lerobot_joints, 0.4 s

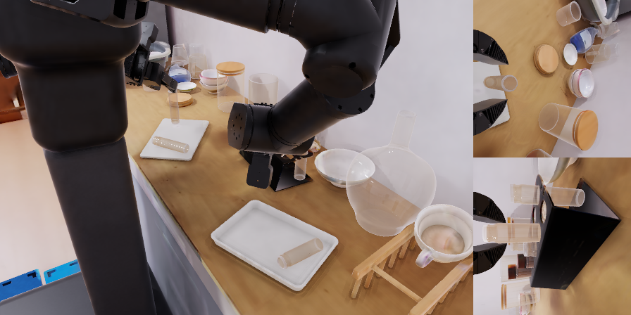R joints 102 -136 -47 -110 111 25 37, 428 -30 145, 68 59 -43, -66 75 0, 28. L joints 46 15 6 -143 46 27 57, 275 367 147, 59 50 -64, 64 -77 0, 49. Camera -85 -708 580, 42 74 -53, 87 -49 0
{"right_j1.pos": 102.4, "right_j2.pos": -136.2, "right_j3.pos": -47.0, "right_j4.pos": -109.6, "right_j5.pos": 111.0, "right_j6.pos": 24.7, "right_j7.pos": 36.5, "right_grip.pos": 29, "left_j1.pos": 45.6, "left_j2.pos": 15.1, "left_j3.pos": 5.9, "left_j4.pos": -142.9, "left_j5.pos": 46.0, "left_j6.pos": 27.4, "left_j7.pos": 57.4, "left_grip.pos": 52}

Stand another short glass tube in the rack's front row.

{"right_j1.pos": 108.2, "right_j2.pos": -139.8, "right_j3.pos": -47.5, "right_j4.pos": -101.3, "right_j5.pos": 111.9, "right_j6.pos": 28.6, "right_j7.pos": 34.8, "right_grip.pos": 16, "left_j1.pos": 39.5, "left_j2.pos": 18.9, "left_j3.pos": 4.7, "left_j4.pos": -133.7, "left_j5.pos": 48.9, "left_j6.pos": 23.9, "left_j7.pos": 57.1, "left_grip.pos": 53}
